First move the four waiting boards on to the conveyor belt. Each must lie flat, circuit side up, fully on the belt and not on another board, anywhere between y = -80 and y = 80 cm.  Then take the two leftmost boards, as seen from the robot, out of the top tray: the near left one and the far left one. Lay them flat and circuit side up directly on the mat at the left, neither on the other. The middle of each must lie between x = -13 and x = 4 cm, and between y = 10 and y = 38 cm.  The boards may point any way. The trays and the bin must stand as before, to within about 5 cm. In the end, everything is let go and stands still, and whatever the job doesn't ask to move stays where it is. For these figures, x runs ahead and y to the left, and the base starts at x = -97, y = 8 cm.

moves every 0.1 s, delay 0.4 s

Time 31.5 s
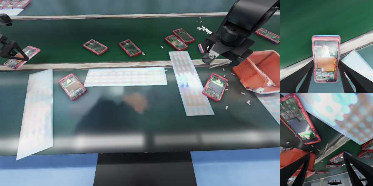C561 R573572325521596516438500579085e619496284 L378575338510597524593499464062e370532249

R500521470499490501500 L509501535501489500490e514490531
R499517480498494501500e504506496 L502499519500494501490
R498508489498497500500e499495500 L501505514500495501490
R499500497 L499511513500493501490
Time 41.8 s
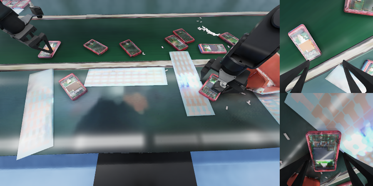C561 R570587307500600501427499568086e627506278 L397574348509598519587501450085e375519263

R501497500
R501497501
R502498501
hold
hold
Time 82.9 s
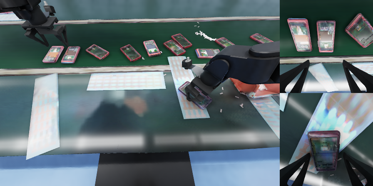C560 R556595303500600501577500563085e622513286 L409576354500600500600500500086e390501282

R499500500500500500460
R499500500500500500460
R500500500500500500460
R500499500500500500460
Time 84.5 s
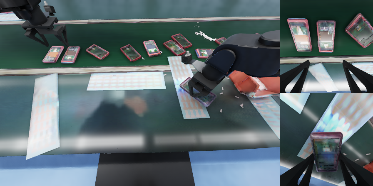C560 R554588302500600500575499566062e622509286 L409576354500600500600500500086e390501282

R468494482501486500490
R468495481500484501490
R469495482500485501490e462491520
R469495483501485500490e459490519
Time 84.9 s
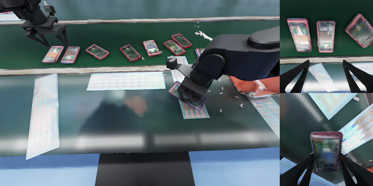C560 R540585295500600500561500579062e611509295 L409576354500600500600500500086e390501282

R470495481500484499490
R471495483501485500490
R472496485501486500490
R470497484501486500490
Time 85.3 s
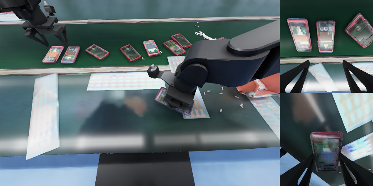C560 R527584289498600500545501589062e597508304 L409576354500600500600500500086e390501282

R469499484501486500490
R469502487501487500490e455494507
R481501493500493500490e471492503
R488507495500494499490
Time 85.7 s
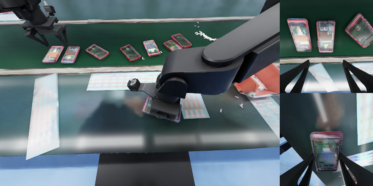C560 R516584282500600499527501596062e581508310 L409576354500600500600500500086e390501282

R491511497501494499490
R489513496501494499490
R492507497500496499490
R498509499500498499490
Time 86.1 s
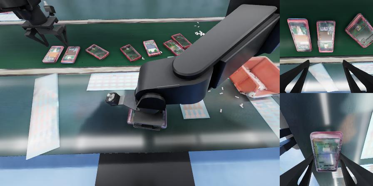C560 R505585276498600499511501599062e565508313 L409576354500600500600500500086e390501282

R500510501
R501512498500498499490
R500510498
R501508499499498500490e501510501
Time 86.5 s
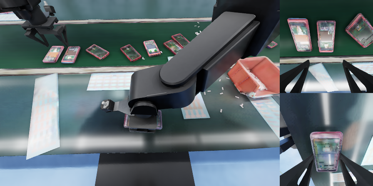C560 R502589275499600500505500600062e560509313 L409576354500600500600500500086e390501282

R500508500e503512501
R502508500
R502507502500500499490
R503504502
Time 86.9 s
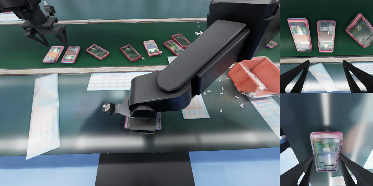C560 R502592275499600501503499600062e558511314 L409576354500600500600500500086e390501282

R503502502
R502500501
R502500501
R502500502
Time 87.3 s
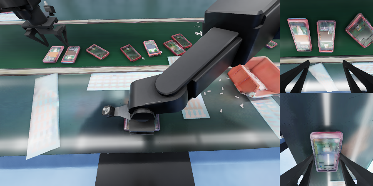C560 R501595275499600500500500600062e558514314 L409576354500600500600500500086e390501282

R502500501
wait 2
R501500501500501500526
R501500501500501500526
R501500500500500500524
R501500500500500500506
hold
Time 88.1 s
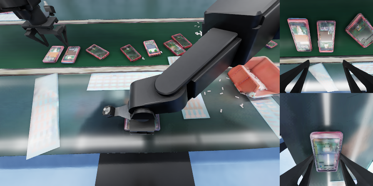C560 R501595275499600500500500600062e558514314 L409576354500600500600500500086e390501282

hold
hold
R501492500
R501485500
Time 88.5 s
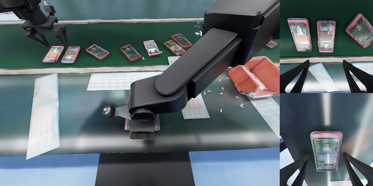C560 R501596275499600500500500600086e559514314 L409576354500600500600500500086e390501282

R504476502500501500500
R507470504501502500500
R517471512502505501500
R525475514501507501500
R532480515501508500500
R531482515501508500500
R531484514501508500500
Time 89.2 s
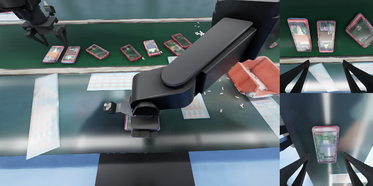C560 R504589275500600499503501600086e564511313 L409576354500600500600500500086e390501282

R531485515501508501500
R531485515501508500500
R532486516501509500500e540479478
R532487516501509500494e539480476
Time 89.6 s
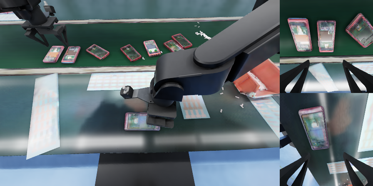C560 R515584281500600499515501599086e580505310 L409576354500600500600500500086e390501282

R534488517501510499494
R533489516501510500492
R533489518501511500500
R534489519501512499493
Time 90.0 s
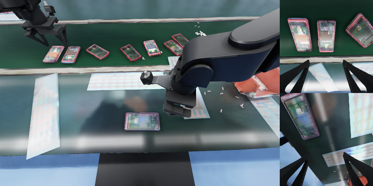C560 R527580287499600500527501596085e597501302 L409576354500600500600500500086e390501282

R533490519501512499495
R533490518502511500492
R534490518501511500495
R535490518501512500492
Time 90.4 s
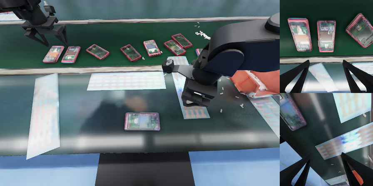C560 R541578292499600500539501592075e612498292 L409576354500600500600500500086e390501282

R534490518502513500495
R534490516501512500493
R534490515501511500500
R535491516502512500493
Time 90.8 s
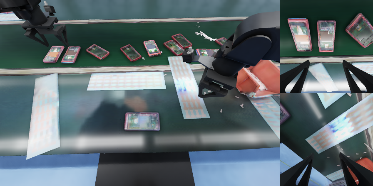C560 R554576297499600499551501586065e624497280 L409576354500600500600500500086e390501282

R535491515502512500495
R536491514501512500492
R536491514501512500495e515506472
R536491514502512500493e514507472
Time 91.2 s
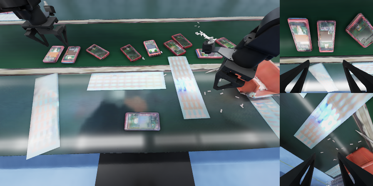C560 R566574301499600500562501579057e632497270 L409576354500600500600500500086e390501282

R535491514503512501495
R536496510501511500492
R537495510501511500495
R538494511502512500493
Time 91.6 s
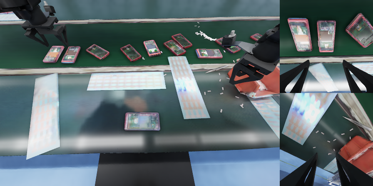C560 R581573305500600499574501567046e638499258 L409576354500600500600500500086e390501282

R538494510502512500500
R538493509502511500500
R538492510502511500500
R539492510503511500500
